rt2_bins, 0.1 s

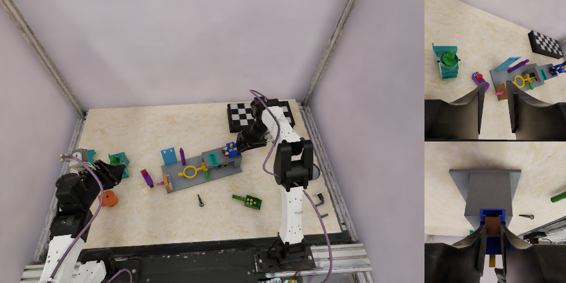R 415 -189 115, -5 27 -96, -97 -23 -2, 22. L 291 258 237, 94 -23 -26, -8 -87 48, 36. Camera -131 -43 983, 56 -3 -83, -6 -100 0

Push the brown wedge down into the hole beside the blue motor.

0 127 128 128 129 129 128 123 128 128 128 128 128 128 151
